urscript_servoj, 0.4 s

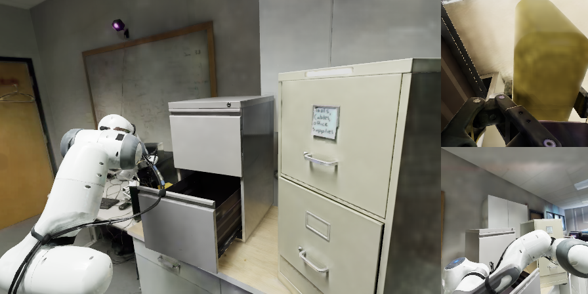R joints 21 36 20 -85 -29 123 65, 613 414 212, 22 -9 -97, 23 97 -3, 61. Camera -165 -571 738, 80 55 -24, 56 -83 -5
servoj([0.3736, 0.6230, 0.3545, -1.4874, -0.4980, 2.1441, 1.1351])
rq_move(67)

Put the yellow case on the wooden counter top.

servoj([0.3997, 0.7118, 0.3139, -1.4723, -0.5549, 2.2645, 1.1871])
rq_move(189)
